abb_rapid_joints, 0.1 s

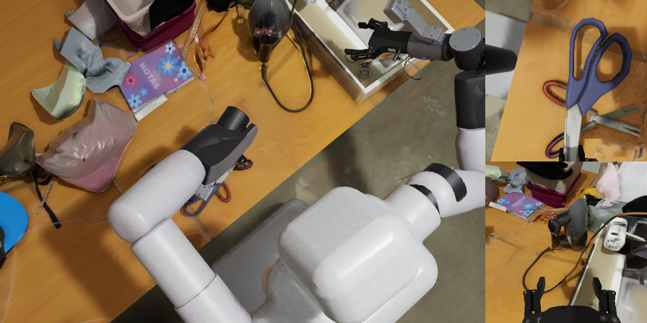R joints -25 41 59 -119 13 55 70, 365 -427 263, 77 30 -57, 38 -92 3, 70. L joints -102 -1 126 -82 66 -58 -5, 360 -33 49, 0 0 -100, 94 34 0, 19. Camera 103 146 1241, 20 -16 -97, -63 -78 0
T_ROB_R: MoveAbsJ [-24.7,41.3,58.7,-118.8,13.5,54.7,69.9], vmax, fine, tool0;
T_ROB_R: g_MoveTo 70.4;
T_ROB_L: MoveAbsJ [-101.5,-0.5,126.1,-82.4,65.8,-57.6,-4.7], vmax, fine, tool0;
T_ROB_L: g_MoveTo 18.5;

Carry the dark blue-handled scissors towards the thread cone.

T_ROB_L: MoveAbsJ [-102.4,-0.2,125.6,-82.7,65.9,-58.0,-4.2], vmax, fine, tool0;
T_ROB_L: g_MoveTo 0.0;
